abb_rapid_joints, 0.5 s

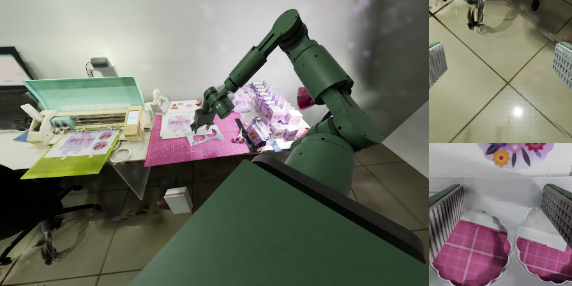R joints 23 54 116 99 63 -37 -77, 602 -501 21, 43 -19 -88, -41 -91 0, 66. L joints -79 -88 105 -100 18 46 -21, 605 435 -214, 72 2 -69, 0 -100 -3, 85. Torso joints 0. Base. Head -49 46. Camera 92 -42 581, 47 -53 -70, -76 -65 -1
T_ROB_R: MoveAbsJ [23.3,53.6,115.7,98.7,62.9,-37.4,-76.6], vmax, fine, tool0;
T_ROB_R: g_MoveTo 65.8;
T_ROB_L: MoveAbsJ [-79.1,-88.3,104.7,-100.2,17.8,45.7,-21.2], vmax, fine, tool0;
T_ROB_L: g_MoveTo 85.2;
Set_torso [0.1];
Set_base [0.0,0.0,0.0];
Set_head [-48.8,45.7];

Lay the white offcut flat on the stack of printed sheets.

T_ROB_R: MoveAbsJ [21.7,55.0,117.2,95.2,66.1,-37.5,-78.6], vmax, fine, tool0;
T_ROB_R: g_MoveTo 67.9;
Set_base [-0.1,0.0,0.0];
